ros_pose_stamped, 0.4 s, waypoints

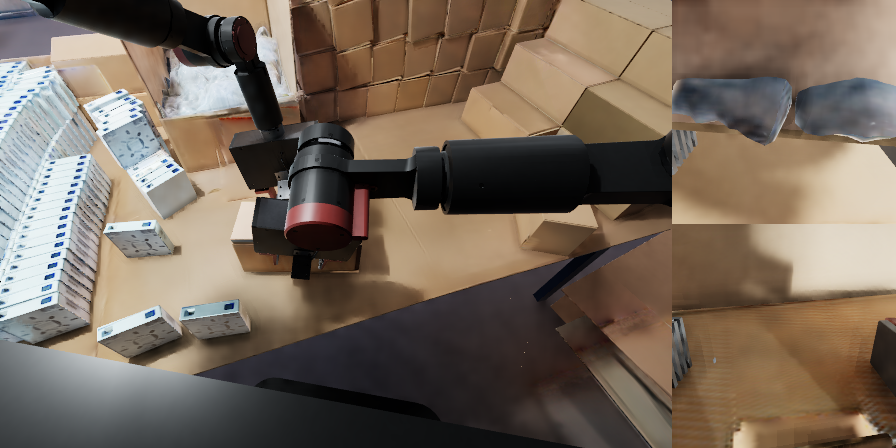R 380 113 69, 16 20 -97, -16 97 18, 70. L 493 139 76, -5 -19 -98, -16 97 -18, 69. Base. Head 10 52. Camera 105 9 539, 61 9 -79, 16 -99 1
right_pose: {position: {x: 0.3795, y: 0.1132, z: 0.0685}, orientation: {x: -0.071, y: 0.989, z: 0.097, w: 0.089}}
right_gripper: {position: 0.0700}
left_pose: {position: {x: 0.4929, y: 0.1387, z: 0.0757}, orientation: {x: 0.075, y: -0.992, z: 0.096, w: 0.034}}
left_gripper: {position: 0.0694}
base: {forward: 0.0000, left: 0.0000, turn_left: 0.000}
head: {pan: 0.173, tilt: 0.908}

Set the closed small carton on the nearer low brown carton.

right_pose: {position: {x: 0.3789, y: 0.1137, z: 0.0928}, orientation: {x: -0.068, y: 0.989, z: 0.097, w: 0.088}}
right_gripper: {position: 0.0696}
left_pose: {position: {x: 0.4923, y: 0.1386, z: 0.0989}, orientation: {x: 0.074, y: -0.992, z: 0.095, w: 0.034}}
left_gripper: {position: 0.0700}
head: {pan: 0.173, tilt: 0.906}
